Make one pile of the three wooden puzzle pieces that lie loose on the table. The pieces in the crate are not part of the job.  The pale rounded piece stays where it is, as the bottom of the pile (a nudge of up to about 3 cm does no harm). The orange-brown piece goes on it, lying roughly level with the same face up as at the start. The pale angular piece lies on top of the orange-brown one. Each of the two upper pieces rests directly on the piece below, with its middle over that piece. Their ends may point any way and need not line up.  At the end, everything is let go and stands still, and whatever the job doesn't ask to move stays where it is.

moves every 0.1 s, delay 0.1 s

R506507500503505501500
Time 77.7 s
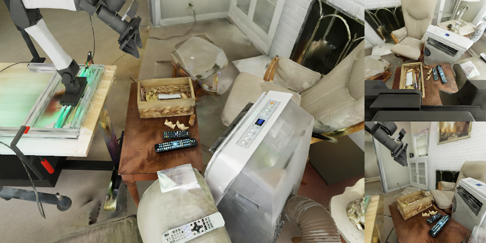C547 R454633465574567499499499400074

R512515499506510503500
R521529499510517506495
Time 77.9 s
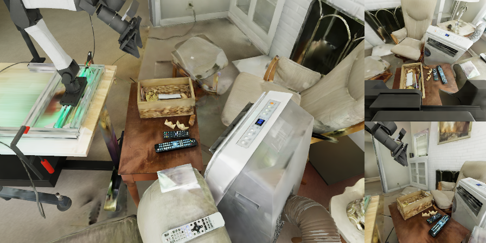C547 R455632465575566498497500400074

R527543499514523509495
R531549499516528510500
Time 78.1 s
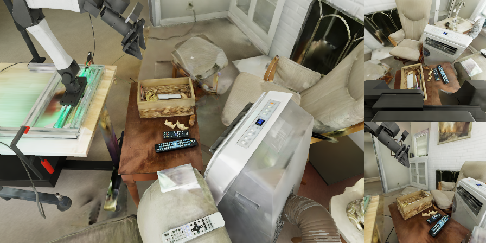C547 R460638464572569495487506401067

R532548499517530509500
R533546499518532508495
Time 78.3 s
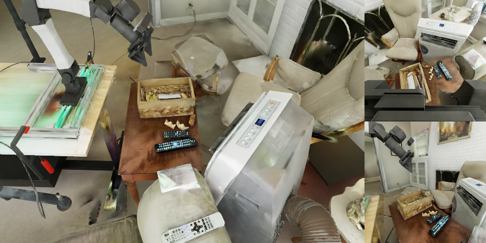C547 R465646464567574490472513405068

R534545499518532508495
R534545499518533508500
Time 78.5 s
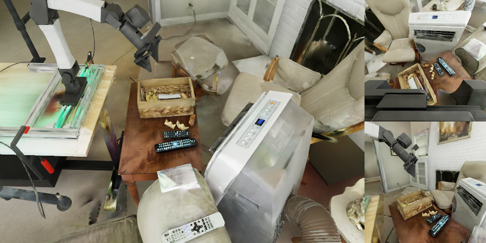C547 R469651464563577488461518410063

R534546499518533508500
R533547498518534508496
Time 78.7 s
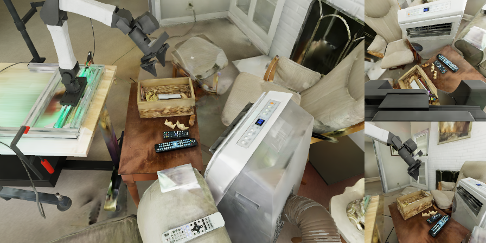C547 R477659465557581485444525421063

R531549499519534508500
R531551498519534509495
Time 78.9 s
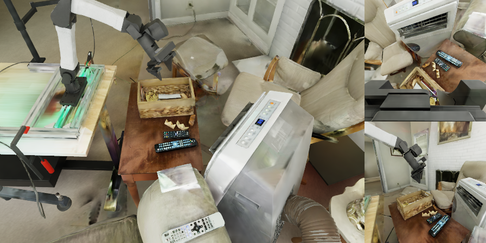C547 R482666466551585484431529433057

R530553497519534509500
R531555495518534509500
